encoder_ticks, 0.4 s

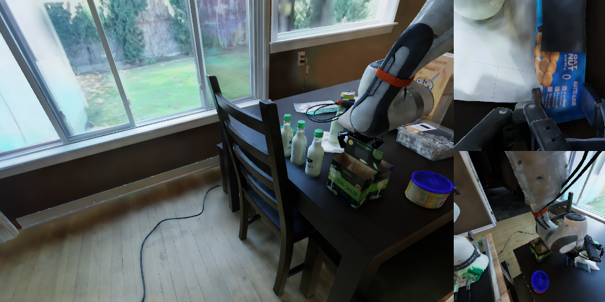R joints -23 33 -7 -127 -17 174 -143, 518 -286 13, 16 -19 -97, -76 -65 0, 39. Camera 105 394 494, 77 -33 -54, -44 -89 -8
1786,2425,1974,598,1850,4024,423,39

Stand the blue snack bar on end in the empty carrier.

1787,2420,1974,591,1851,4020,423,25
